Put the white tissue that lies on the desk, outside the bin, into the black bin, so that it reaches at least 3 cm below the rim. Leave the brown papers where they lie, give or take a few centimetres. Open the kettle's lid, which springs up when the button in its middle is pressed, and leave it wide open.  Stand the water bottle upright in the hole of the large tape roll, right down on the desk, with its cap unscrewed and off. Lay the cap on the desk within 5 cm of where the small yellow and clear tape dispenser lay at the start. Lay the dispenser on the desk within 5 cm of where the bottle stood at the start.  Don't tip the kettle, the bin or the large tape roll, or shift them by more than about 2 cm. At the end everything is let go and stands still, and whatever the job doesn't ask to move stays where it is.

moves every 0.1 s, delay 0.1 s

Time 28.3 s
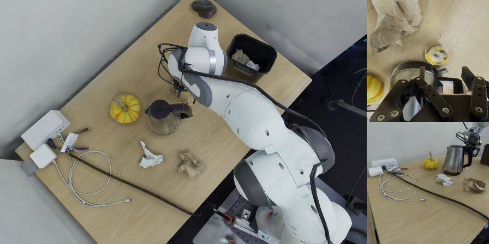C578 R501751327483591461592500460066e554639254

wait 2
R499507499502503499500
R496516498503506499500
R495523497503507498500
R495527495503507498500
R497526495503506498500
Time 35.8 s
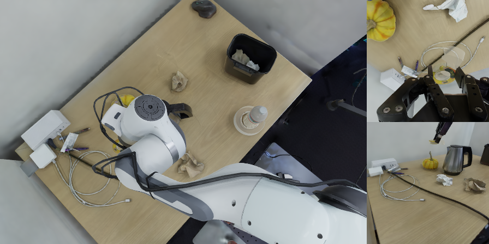C578 R445714272463592489527499404042e564616218

R476533489501509500490
R478537491501509500490
R480541494501509500490
R480546494501511501490
R482539496501509501490
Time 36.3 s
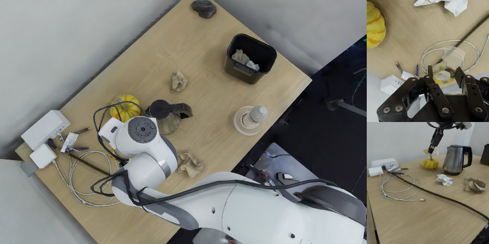C578 R440726267463593494516500401042e558618218

R484542497500509501490
R486544499499510501490
R487549500499511502490
R488541501499509502490
R489544501500508501490
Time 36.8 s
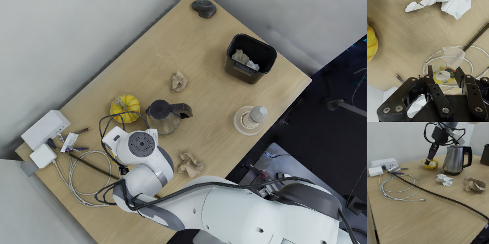C578 R437741265462593498506501400042e550622219

R490543502500507501490
R491543503499507501490
R492541503499507502490
R492536504499505502490
R492530504499503502490
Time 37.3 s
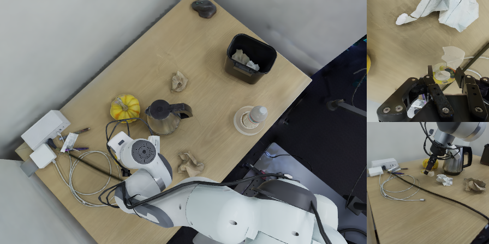C578 R437754264463593501498501400042e544627220

R492525505
R491520506
R490517506
R489514506
R489514506
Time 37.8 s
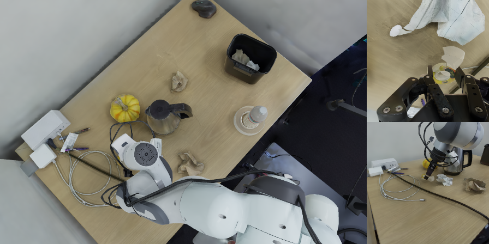C578 R438760264463593501497500400042e541630222

R489515506
R489516507
R489515507
R488512507
R488509506
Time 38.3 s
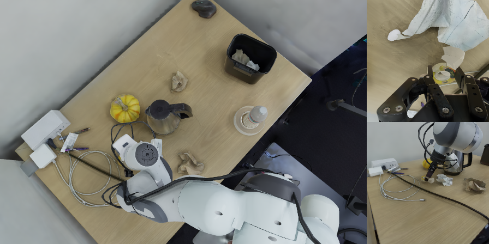C578 R438763264463593501497500400042e540631223

R488507506
R489507506
R489507506
R491507505
R493506504
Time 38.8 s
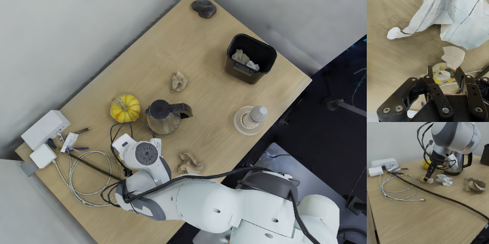C578 R436764265462592501497500400042e539632224

R496503502
R498501500
hold
R501498499
R502498499
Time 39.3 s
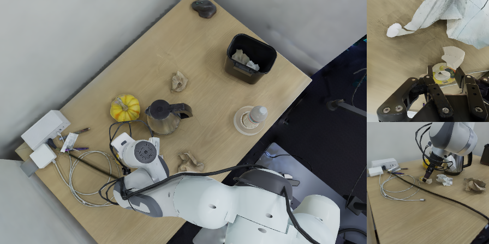C578 R434765265461592501497500400042e537634225

R502498499
R502498499
R502498499
R502498499
R502498499
R502498499
R502498499
R502498499
R502498499
R502498499
R503499499
R503500499
R503501499
R502501499
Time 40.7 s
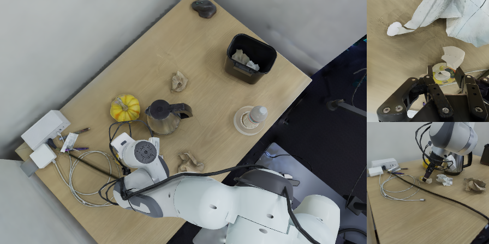C578 R435765265461592501497500400042e538634225

hold
R501500500500500500524
R500500500500500500524
R500500500500500500524
R500500500500500500517
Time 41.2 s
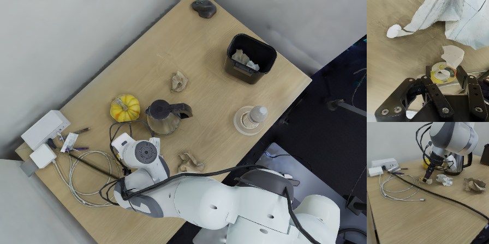C578 R435765265461592501497500400057e538634225

R500500500500500500509
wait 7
R500491500
R500482500
R514473500501499495500
R529468500500497491500
